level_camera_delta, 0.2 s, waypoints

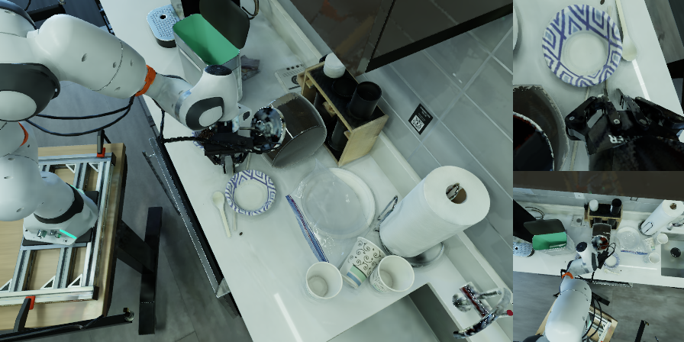R -84 971 513, 4 95 -31, -100 1 -9, 22. Camera 988, 0 89 46, 100 0 0

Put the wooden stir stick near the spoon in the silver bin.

R505507501501502499499
